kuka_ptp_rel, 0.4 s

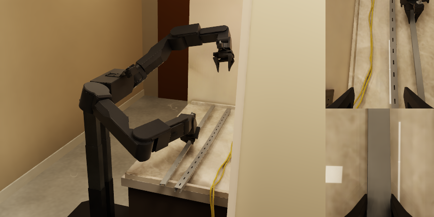R joints -71 30 81 -97 -75 26 61, 514 1 30, -2 51 -86, 100 2 -1, 24. L joints -48 -140 47 49 83 -89 -12, 607 281 335, 15 -63 -76, -98 -1 -19, 54. Torso joints 85. Base. Camera 941 -1594 805, -32 88 -34, 94 34 0

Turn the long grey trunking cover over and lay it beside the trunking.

R: PTP_REL {A1 0.38, A2 -0.17, A3 0.00, A4 0.47, A5 0.58, A6 0.12, A7 -0.22}
R: GRIP(0.0)
L: GRIP(55.1)
